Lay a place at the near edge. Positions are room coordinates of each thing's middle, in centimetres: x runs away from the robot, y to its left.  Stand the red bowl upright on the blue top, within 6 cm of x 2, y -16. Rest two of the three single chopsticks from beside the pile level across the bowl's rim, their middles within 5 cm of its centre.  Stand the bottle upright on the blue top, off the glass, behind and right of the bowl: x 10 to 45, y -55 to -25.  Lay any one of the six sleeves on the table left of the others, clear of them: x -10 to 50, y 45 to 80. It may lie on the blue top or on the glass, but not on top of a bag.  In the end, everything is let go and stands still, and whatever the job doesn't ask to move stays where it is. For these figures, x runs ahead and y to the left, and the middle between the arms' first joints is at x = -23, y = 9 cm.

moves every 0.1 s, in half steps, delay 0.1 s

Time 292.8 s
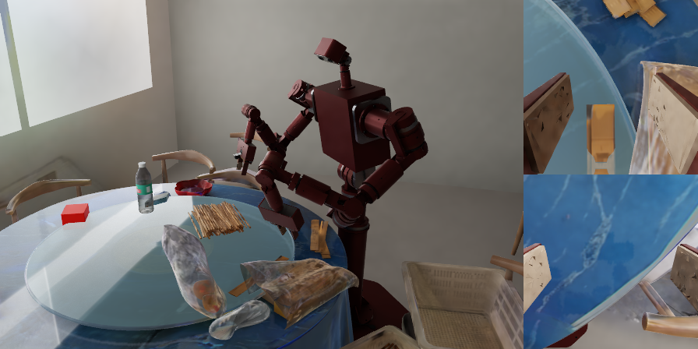C520 R472690782478597492466500594074e519674818 L523685608530587540578501438043e567646576

R479502510494506498468
R456502520489512494468
R431504530483518489489
R414504537477522487500
R404504542473526486500
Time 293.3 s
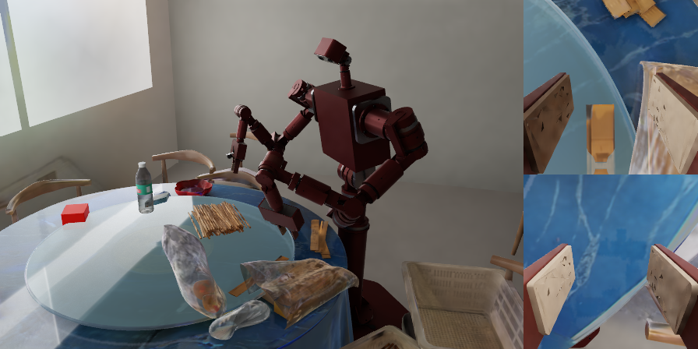C520 R459691787483597483479513597043e515671819 L523685608530587540578501438043e567646576

R399504544473528486500
R397502543473526486500
R397502543472526488500
R402504541474526489500
R407508539477526487500
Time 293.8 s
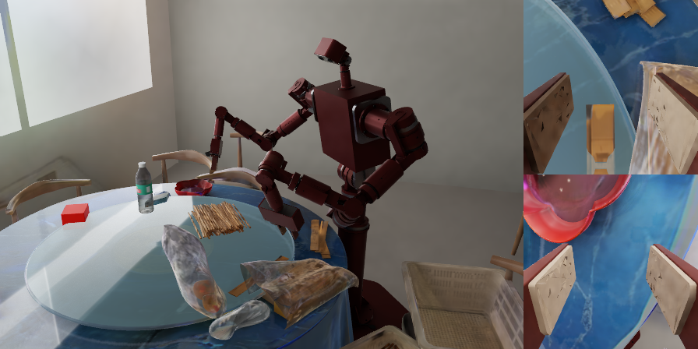C520 R432693799489592463506538592043e502663821 L523685608530587540578501438043e567646576

R430516521480520491500
R451524506486514493500
R474526497491510495500
R488522491492506497500
R498512495
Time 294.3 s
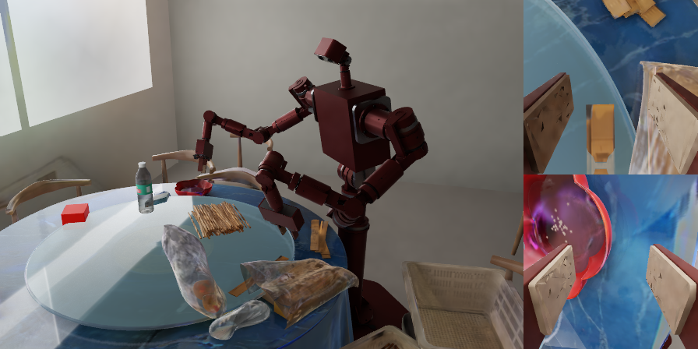C520 R420698801489588454521548585043e495656821 L523685608530587540578501438043e567646576

hold
hold
hold
R494514494
R490528486
R492532482500498500500
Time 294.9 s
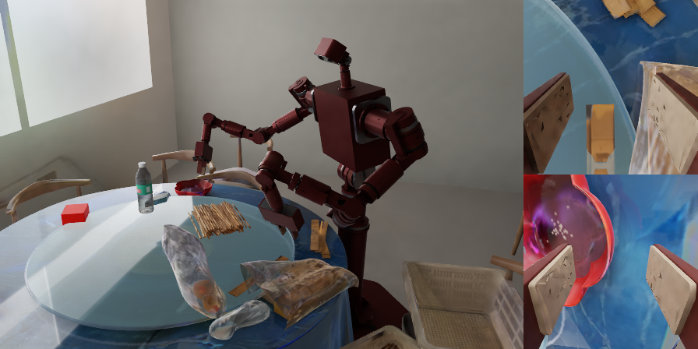C520 R419701800488587453521549585043e495656821 L523685608530587540578501438043e567646576

R494536481
R495532483
R497524486
R497518490
R498514493
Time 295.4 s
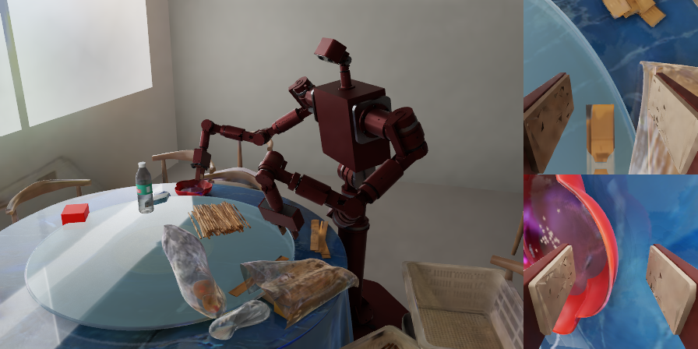C520 R418708796489587452521549585043e495657818 L523685608530587540578501438043e567646576

R499506496
hold
hold
hold
R502500501500500500460
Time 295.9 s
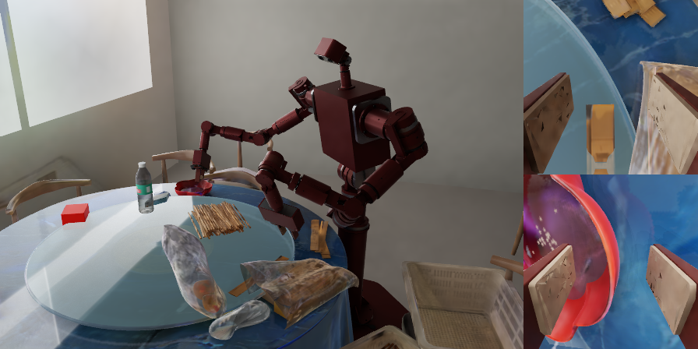C520 R417708795489587452521549585043e495657818 L523685608530587540578501438043e567646576

R502500501500500500460
R500500500500500500482
R500502500500500500494
R500500500500500500494
R500500500500500500494
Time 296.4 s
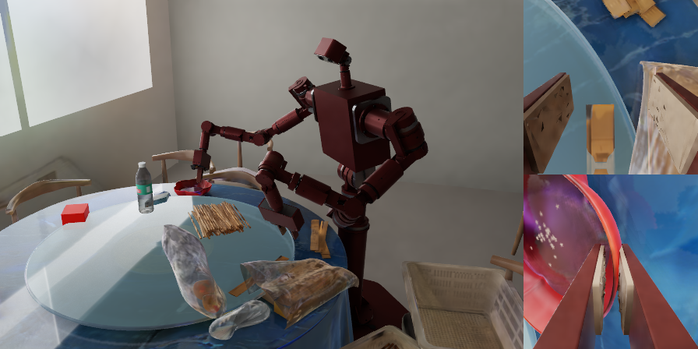C520 R418708795489587452520549585006e495657818 L523685608530587540578501438043e567646576

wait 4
R503480503500494500494
R504462506500488500494
R521446501500482500494
R539438499500476500494
R564460487500470500494
R582480474500468500494
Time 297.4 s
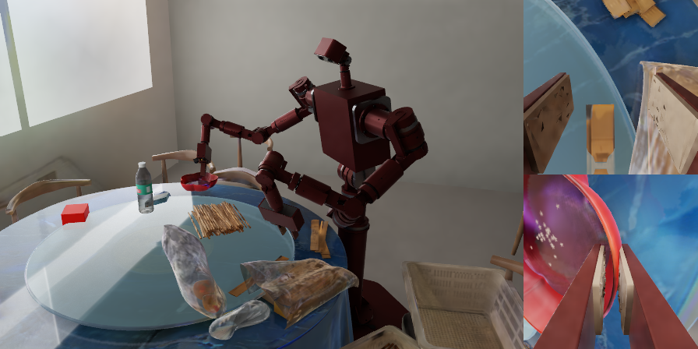C520 R426697795498587452504548587006e495657819 L523685608530587540578501438043e567646576

R595494467500466500494
R600498464499464502494
R604502461500462500494
R602502459500462500494
R599500457500464500494
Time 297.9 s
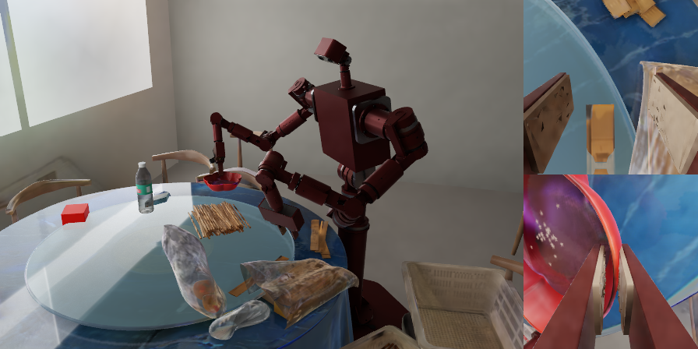C520 R452696785513588454476548584006e505665817 L523685608530587540578501438043e567646576

R599500457500464500494
R599500455500464500494
R600500453498466499494
R598502453498466499495
R596506452500466500494e536520494
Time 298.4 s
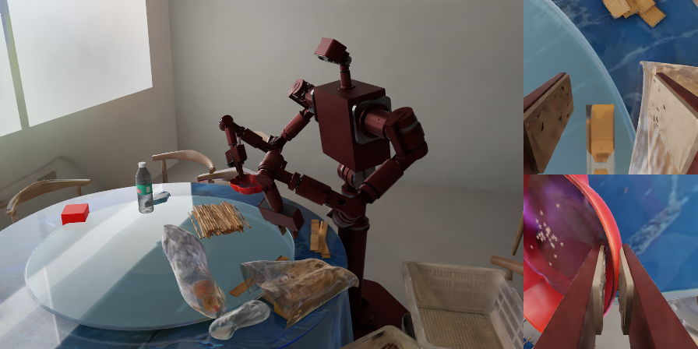C520 R478696774528587460451549572006e515673813 L523685608530587540578501438043e567646576

R575520457500470500494e533516503
R554534464500476500494
R529540472500482500494
R512540479500486500495
R504532489500492500494
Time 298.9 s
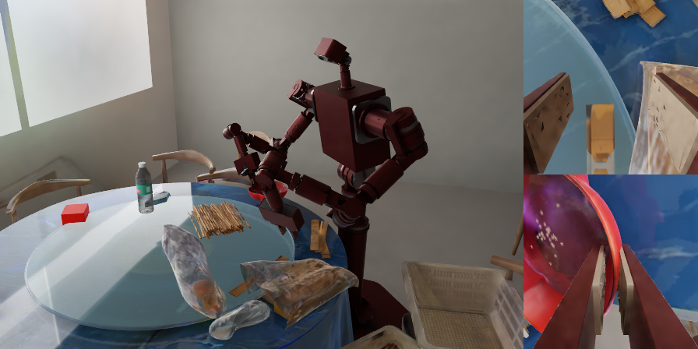C520 R490704765535588467437548561006e521676812 L523685608530587540578501438043e567646576

R504524495e505502515
R501516496e504500518
R500512500
R500506500
hold
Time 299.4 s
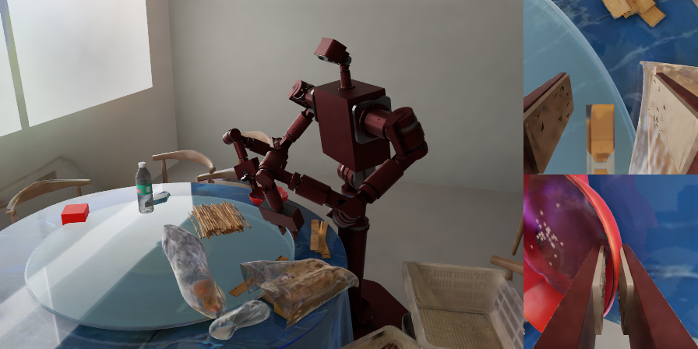C520 R491708764536587467437549560006e522677814 L523685608530587540578501438043e567646576

hold
hold
R500500500500500500522
R500500500500500500522
R500498500500500500509
hold
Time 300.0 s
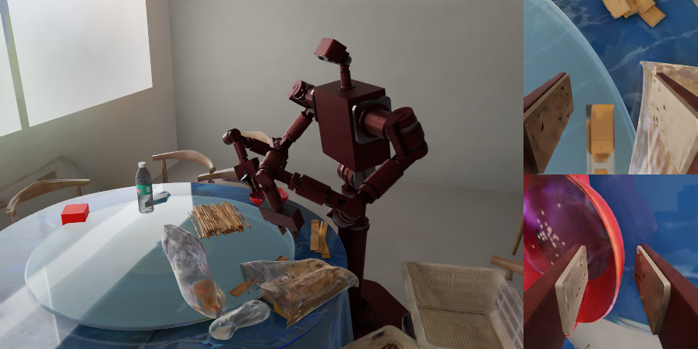C520 R491708764536587467437549560027e522676814 L523685608530587540578501438043e567646576

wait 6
R494482506
R487464512
R480454501499498502500
R480450491499496502500
R483466460501484509500
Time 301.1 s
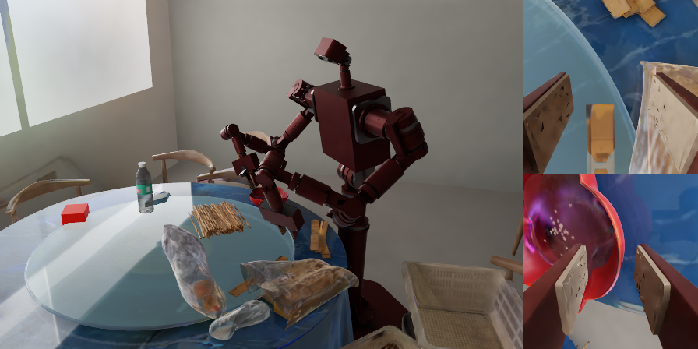C520 R488699765536588468436548559027e516674811 L523685608530587540578501438043e567646576

R487482431502474513500e454482462
R487490408503466516500e451478448
R485494396504460518500
R487494389503460520500
R488492387503460520500
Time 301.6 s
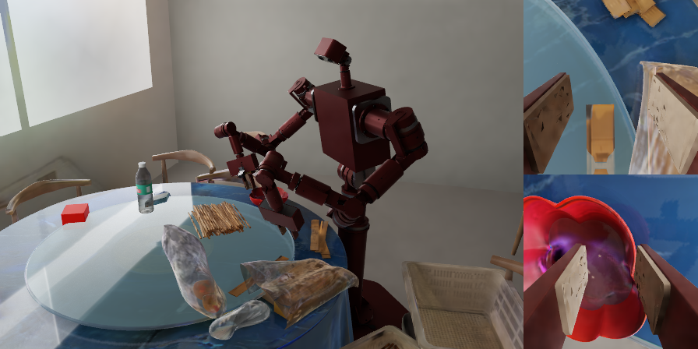C520 R485697741531593480414536537027e505668796 L523685608530587540578501438043e567646576

R485492388505458521500
R485494388505458521500
R487494389503460520500
R487492389503460520500e498456399
R488492387503460520500e509452395
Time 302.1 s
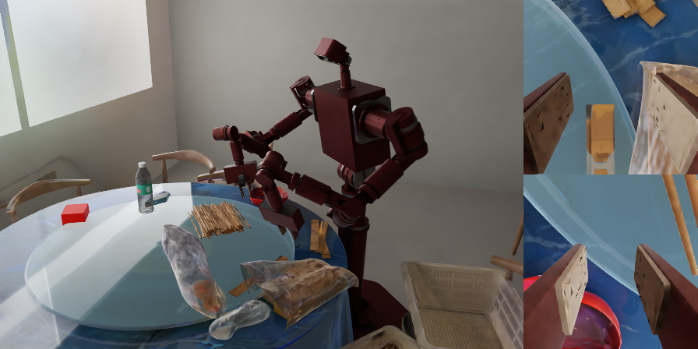C520 R481696712518598494402518501027e500658772 L523685608530587540578501438043e567646576

R491492386503460520500
R489504402504464518500
R494516417503470514500
R497524444502478511500
R500526464502484507500
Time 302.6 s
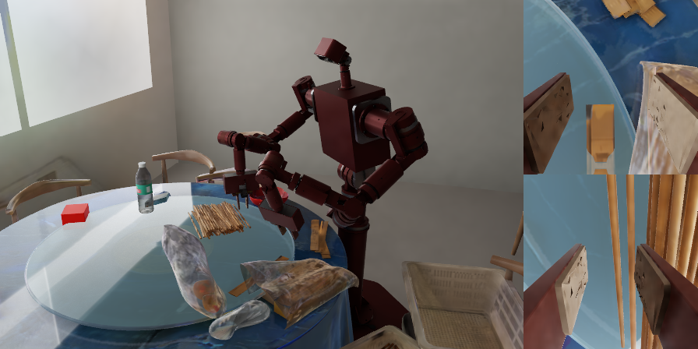C520 R479698688504600499404503471027e509649748 L523685608530587540578501438043e567646576

R497522480501488504500
R498518489501494504500
R500510494
hold
hold
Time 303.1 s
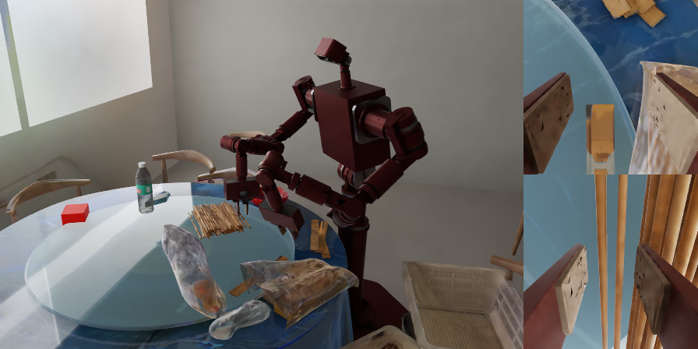C520 R477702686500600500406500466027e513648745 L523685608530587540578501438043e567646576

hold
R502502501
hold
R504502501
R504502501
R504504501
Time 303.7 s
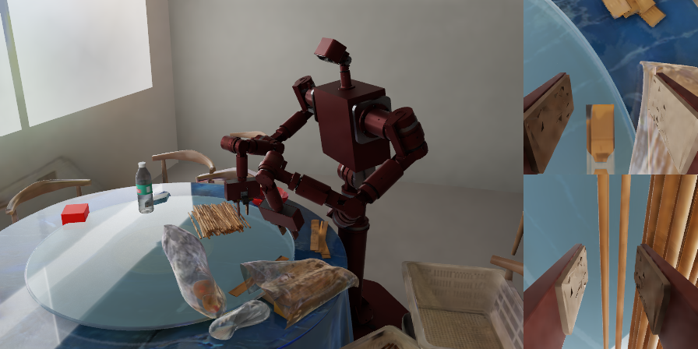C520 R478702686501600500406500466028e513648745 L523685608530587540578501438043e567646576

R503504503
R506504502
R506504502
R504502501
R502502501
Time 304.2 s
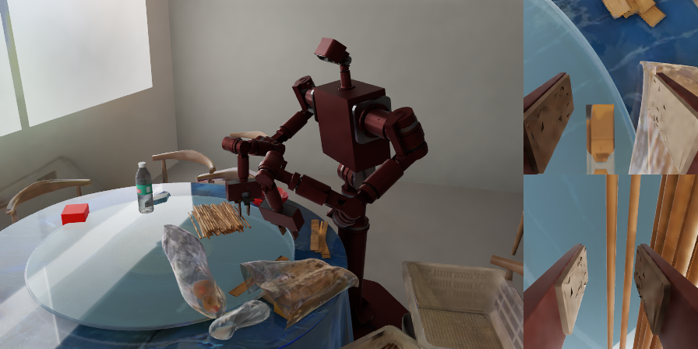C520 R479703686501600500406500466028e514649745 L523685608530587540578501438043e567646576

R500504500
R500506500
R500506500
R500506500
R500506500
R502504501
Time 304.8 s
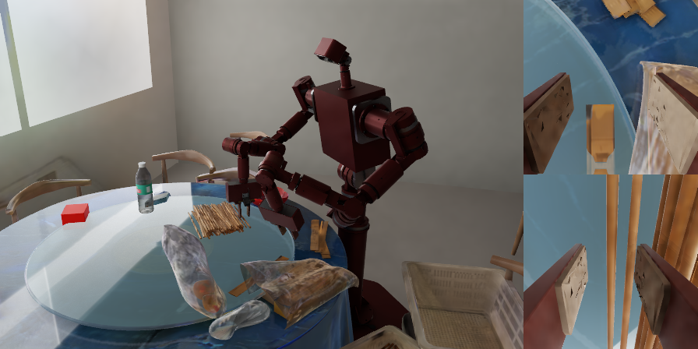C520 R479704686500600500406500466028e514650745 L523685608530587540578501438043e567646576

R500504500
R498504499
R496502499
R496502499
R498504499
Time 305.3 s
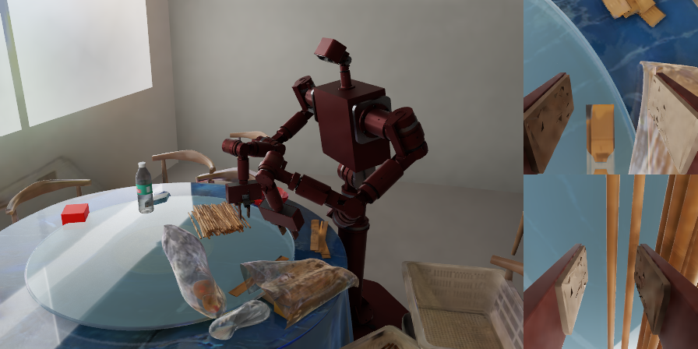C520 R479706686501600500406501466028e514650745 L523685608530587540579501438043e567646576

R498504499
hold
R498504499
R498504499
hold
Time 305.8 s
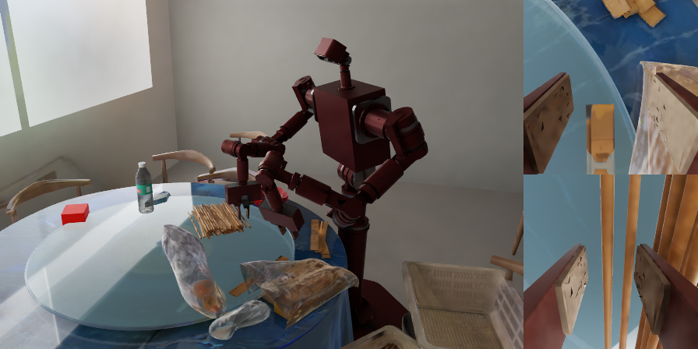C520 R478706686501600500406501466028e514649745 L523685608530587540579501438043e567646576

R500504500
R500506500
R500504500
R500504500
R500506500
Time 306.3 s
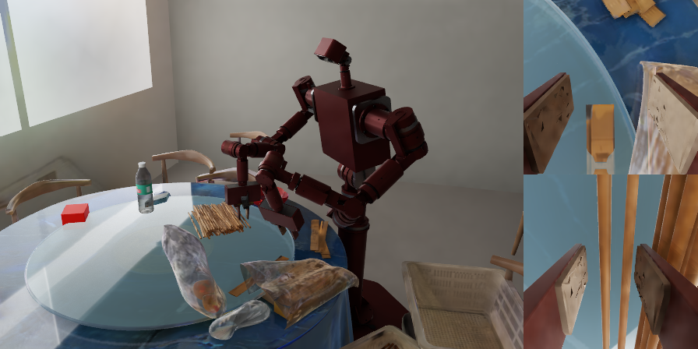C520 R478707686500600500406500466028e514649745 L523685608530587540579501438043e567646576

R500506500
R500506500
R502506501
R502504501
R500504500
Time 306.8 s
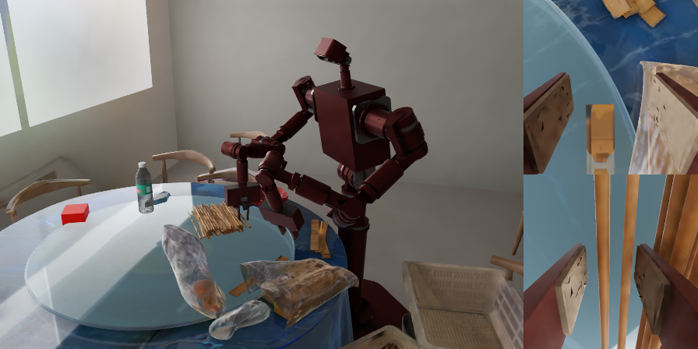C520 R478708686500600500406500466028e514649745 L523685608530587540579501438043e567646576

R500506500
R500506500
R500504500
R500500500
hold
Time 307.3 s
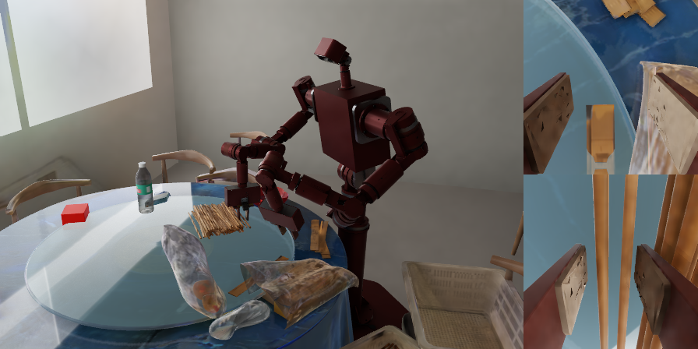C520 R478709685500600500406500466028e514650745 L523685608530587540579501438043e567646576

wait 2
R500500500500500500495
R500498500500500500495
R500498500500500500491
R500500500500500500491
R500500500500500500491
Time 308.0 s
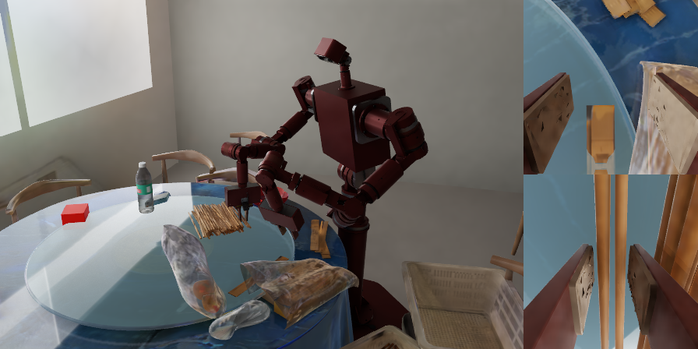C520 R478709685501600500406501466018e514650745 L523685608530587540579501438043e567646576

R500500500500500500492
R500500500500500500493
R500500500500500500495
R507482505500500500495
R512464507500500500506
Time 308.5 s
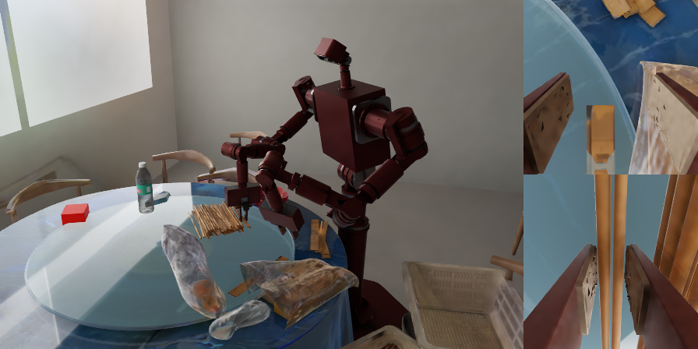C520 R478708685501600500406501466015e514650746 L523685608530587540579501438043e567646576

R525456524
R536452541
R543472563
R546490578
R548500585
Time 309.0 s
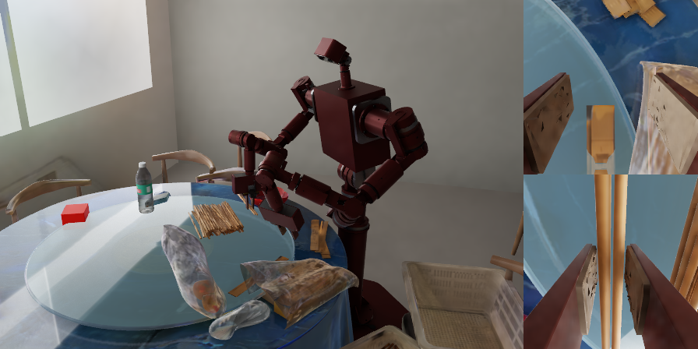C520 R487698698500600500406500466015e518659753 L523685608530587540579501438043e567646576

R548502585
R548502585
R548500585
R546500585
R546500585e512534566
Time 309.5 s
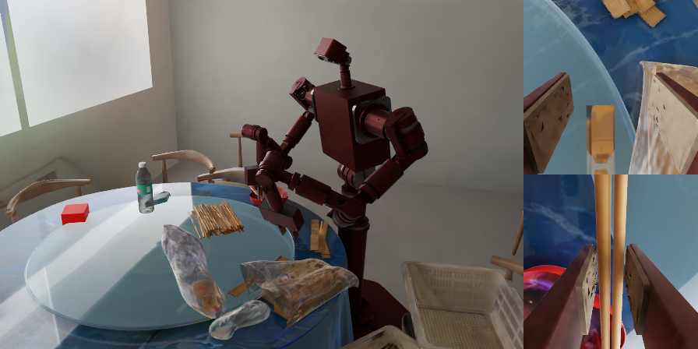C520 R500698721500600500406500466016e524671768 L523685608530587540579501438043e567646576

R544508578e515532565
R539516574
R530522553
R520528533
R512524519
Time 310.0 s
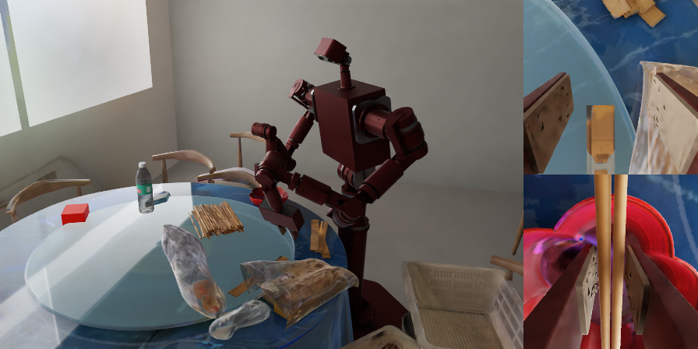C520 R508702736500600500406500466016e530678781 L523685608530587540579501438043e567646576

R508518514
R504514508
R503512503
R502506501
hold
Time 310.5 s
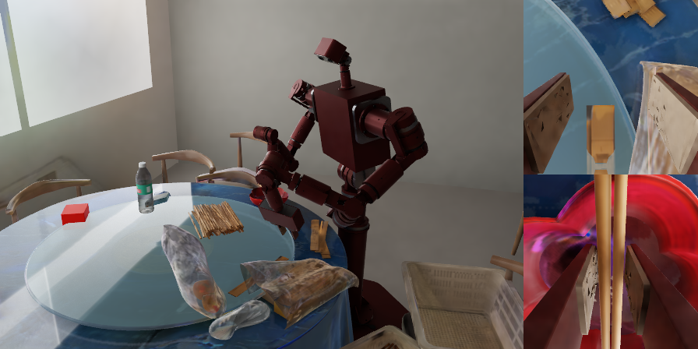C520 R509705738500600500406500466016e532680785 L523685608530587540579501438043e567646576

hold
hold
R500500500500500500514
R500500500500500500511
hold
hold
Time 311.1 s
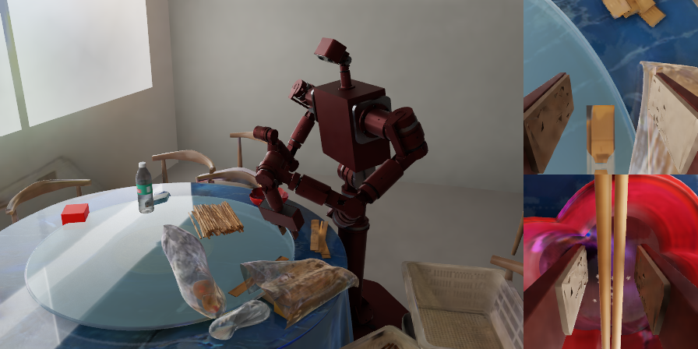C520 R509705738500600500406500466027e532680785 L523685608530587540579501438043e567646576

hold
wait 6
R498476499500500500529
R496454501500500500529
R472436496492506504508
R450426490485512505500
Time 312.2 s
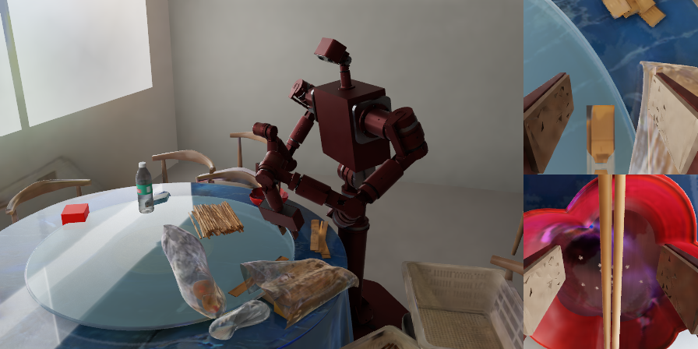C520 R507697739500600499405499467056e528678783 L523685608530587540579501438043e567646576

R420434486475522510500
R398446482467530514500
R389452483465534513500e461486520
R388452485465532513500e464488523
R388452485465530515500
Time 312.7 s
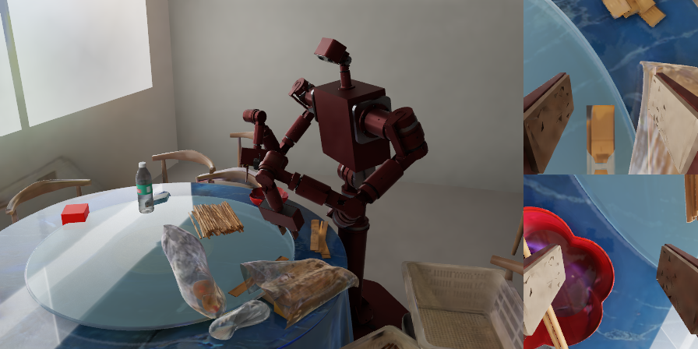C520 R482682734485595473402483495056e519673781 L523685608530587540579501438043e567646576

R389452483465532515500
R391452484465532513500
R390452486465532513500
R388452485465532515500
R388452485465532515500
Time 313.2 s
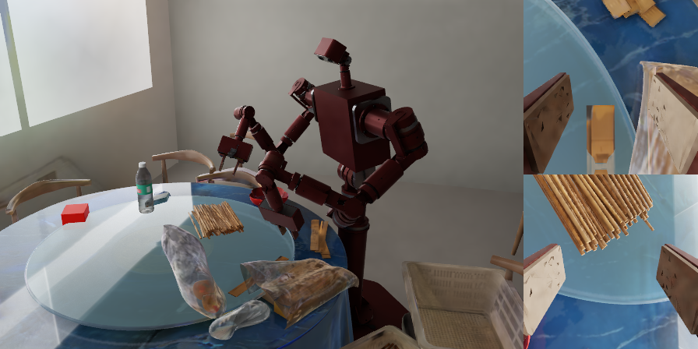C520 R452670729462579452408474531056e515671782 L523685608530587540579501438043e567646576

R391452484464532512500e496496494
R391452484464532512500e495494492
R390452486465532513500
R390452486465532513500
R389454483465532515500
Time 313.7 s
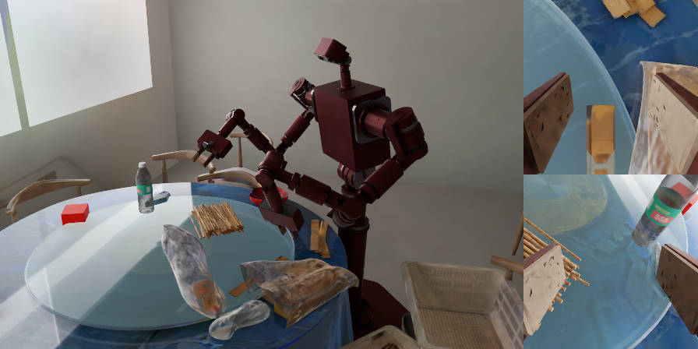C520 R422657725438555445426480564056e515669777 L523685608530587540579501438043e567646576

R390458481465532515500
R392470475465530513500
R394480470467528514500
R417494470475524510500
R439500474480518508500
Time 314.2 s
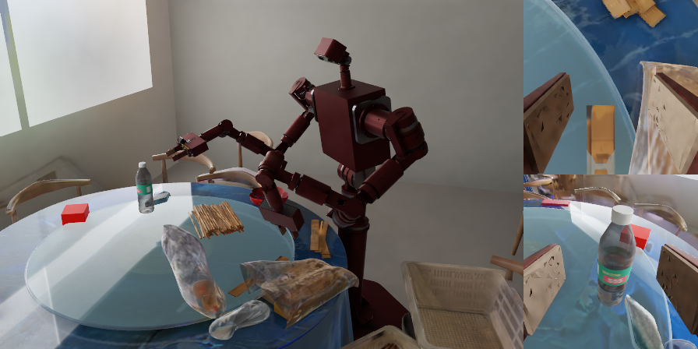C520 R395650719418531452448495585056e514666769 L523685608530587540579501438043e567646576

R460504481485512505500e490494498
R472506488490508503500e489498507
R485502495
R496498499
hold
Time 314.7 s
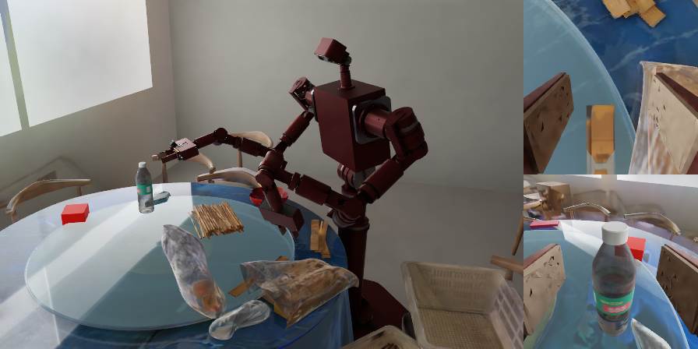C520 R389651715414525455453500588056e512664767 L523685608530587540579501438043e567646576

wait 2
R484504492
R467508486
R454508481
R445508476
R445508476
